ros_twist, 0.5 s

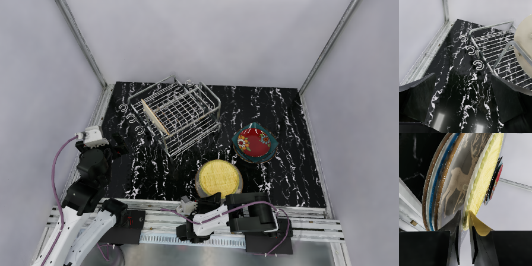R 107 -94 55, 88 -11 -46, 46 -3 89, 7. L 228 322 290, 95 26 -16, 27 -96 8, 87. Camera -144 -25 994, 51 2 -86, 5 -100 1

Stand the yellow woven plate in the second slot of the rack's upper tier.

right_twist: {linear: {x: 0.004, y: 0.001, z: 0.086}, angular: {x: -0.03, y: -0.19, z: 0.01}}
right_gripper: {position: 0.000}
left_twist: {linear: {x: 0.000, y: 0.000, z: 0.000}, angular: {x: 0.00, y: 0.00, z: 0.00}}
left_gripper: {position: 0.087}
